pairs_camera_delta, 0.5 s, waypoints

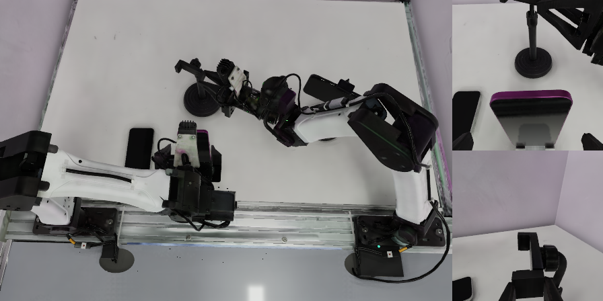R -48 -168 819, -88 -43 17, 47 -84 26, 23. L -81 -1 782, -1 -60 80, 100 3 4, 94. Camera 886, -1 -37 -93

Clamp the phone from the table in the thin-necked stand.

R: position x=+0 y=+0 z=+0 rotation rx=-0.1 ry=+0.0 rz=+0.1 grip=-11 | L: position x=-22 y=-33 z=-47 rotation rx=-23.0 ry=+2.1 rz=+2.7 grip=+1
